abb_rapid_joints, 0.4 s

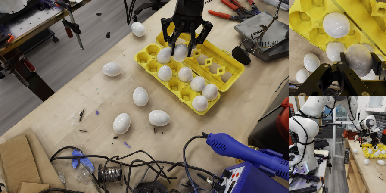R joints 51 43 -33 -97 -6 139 79, 670 199 95, 23 -35 -91, 75 66 -7, 46. Camera 843 -155 554, -30 34 -89, 74 67 1
MoveAbsJ [50.8,42.7,-32.6,-97.3,-5.8,138.8,78.5], vmax, fine, tool0;
g_MoveTo 45.8;

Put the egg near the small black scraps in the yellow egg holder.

MoveAbsJ [50.6,43.0,-32.9,-96.7,-6.7,136.9,78.6], vmax, fine, tool0;
g_MoveTo 6.1;
